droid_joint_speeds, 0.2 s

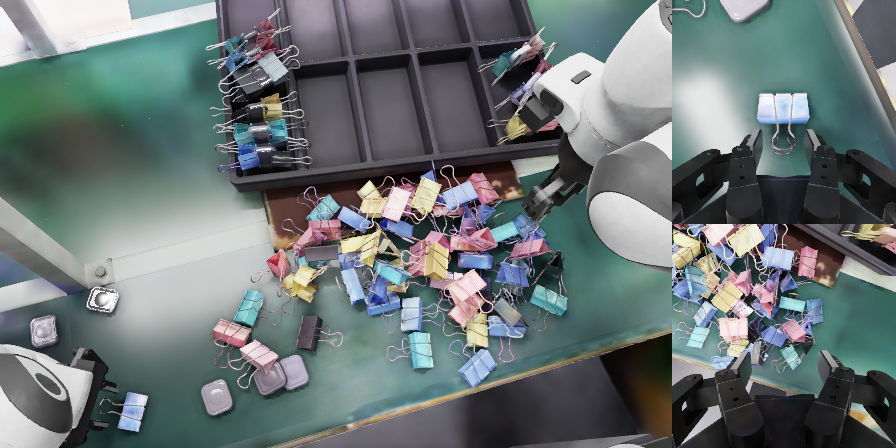R joints 27 -28 -20 -152 -11 125 -50, 380 -261 255, 0 0 -100, 34 -94 0, 60. L joints 14 3 3 -160 -22 153 108, 323 392 48, -9 -20 -98, -90 44 -1, 39. Camera 158 89 936, 36 -10 -93, -27 -96 0

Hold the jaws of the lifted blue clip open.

[0.00, 0.00, 0.00, 0.00, 0.00, 0.00, 0.00, 0.29, 0.00, 0.00, 0.00, 0.00, 0.00, 0.00, 0.00, 0.55]
